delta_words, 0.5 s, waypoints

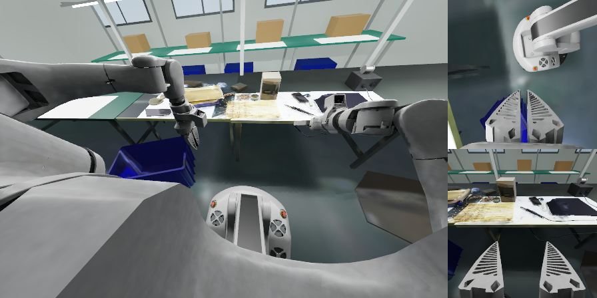R 401 437 524, 11 65 76, 99 0 -14, 119. L -184 456 434, 1 100 0, -33 0 -95, 15. Base. Head 11 49. Camera 569, -6 75 66, 100 9 0

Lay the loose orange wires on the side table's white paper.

R up 1 tipaway 0 L right 0 tipaway 0 close 1 B524492501
